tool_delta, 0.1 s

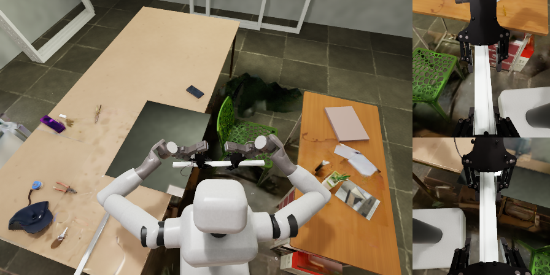R 103 1075 526, -64 76 -2, -3 0 100, 48. L 9 1076 529, 77 64 2, 2 0 -100, 30. Camera 1288, -1 84 54, 100 1 0

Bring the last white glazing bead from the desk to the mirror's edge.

R499502500499499501504 L500500500500500500470
